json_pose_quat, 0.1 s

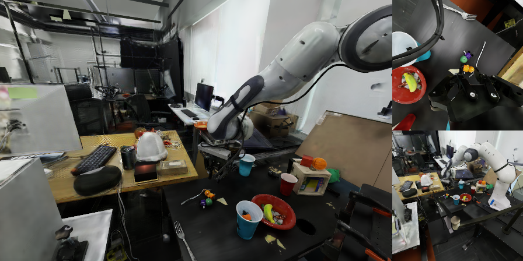R 639 135 130, -5 22 -97, 97 23 0, 40. Camera 247 601 602, 70 -61 -36, -65 -76 4
{"arm": {"position": [0.639, 0.135, 0.130], "rotation": [0.090, -0.618, -0.778, -0.071], "gripper": 0.040}}

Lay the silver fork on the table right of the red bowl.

{"arm": {"position": [0.683, 0.144, 0.093], "rotation": [0.114, -0.701, -0.695, -0.112]}}
